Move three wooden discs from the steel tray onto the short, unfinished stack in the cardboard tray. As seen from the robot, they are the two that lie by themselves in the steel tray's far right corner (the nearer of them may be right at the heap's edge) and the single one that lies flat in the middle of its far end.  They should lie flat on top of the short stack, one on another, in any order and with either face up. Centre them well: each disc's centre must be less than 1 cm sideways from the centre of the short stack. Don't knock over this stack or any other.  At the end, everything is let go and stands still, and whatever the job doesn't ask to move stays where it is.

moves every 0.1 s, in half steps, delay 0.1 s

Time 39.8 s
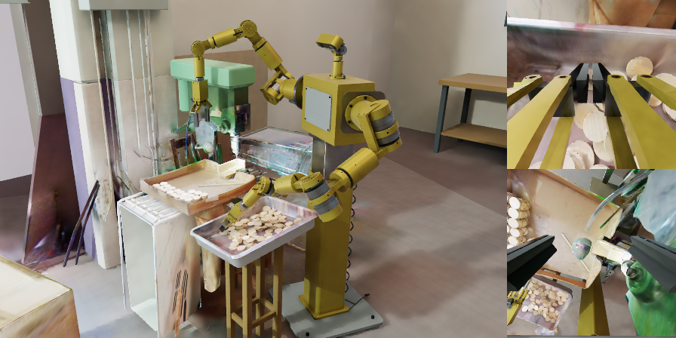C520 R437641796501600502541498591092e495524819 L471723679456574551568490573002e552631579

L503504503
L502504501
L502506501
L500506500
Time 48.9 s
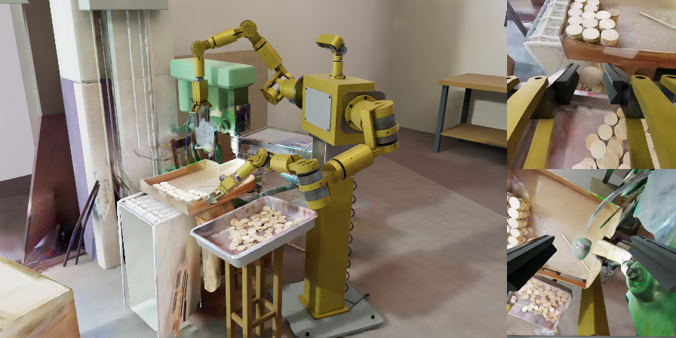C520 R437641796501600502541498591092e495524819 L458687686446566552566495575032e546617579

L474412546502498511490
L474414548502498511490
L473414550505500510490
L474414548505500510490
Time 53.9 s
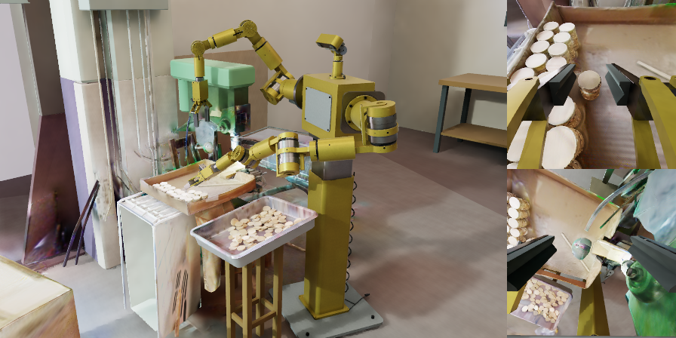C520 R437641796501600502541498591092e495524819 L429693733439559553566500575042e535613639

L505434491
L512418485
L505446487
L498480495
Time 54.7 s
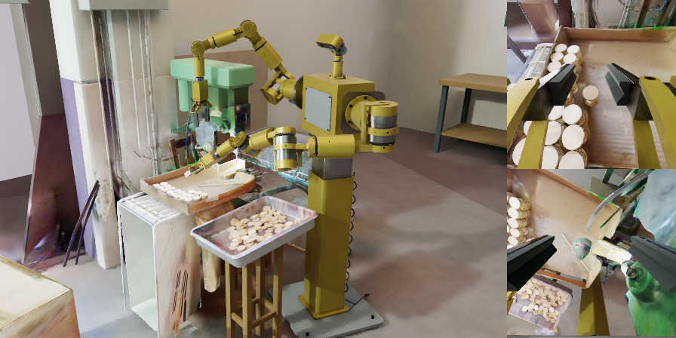C520 R437641796501600502541498591092e495524819 L431679731439559553566500575042e532606631

hold
hold
hold
hold
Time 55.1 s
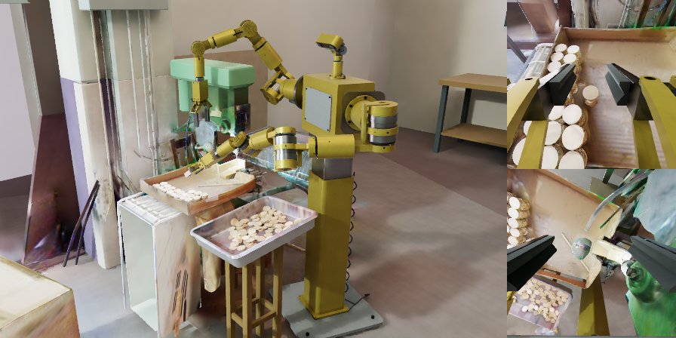C520 R437641796501600502541498591092e495524819 L431679731439559553566500575042e532606631

hold
hold
hold
hold
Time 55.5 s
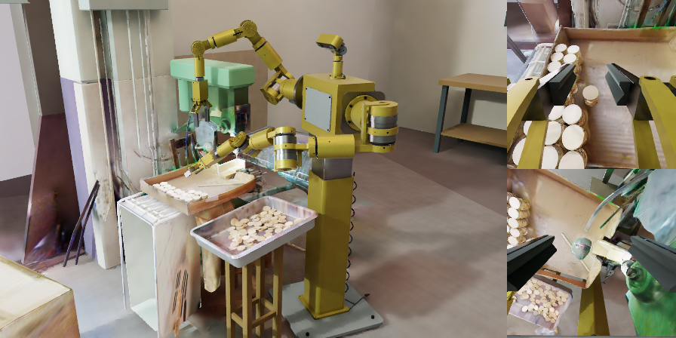C520 R437641796501600502541498591092e495524819 L431679731439559553566500575042e532606631

done
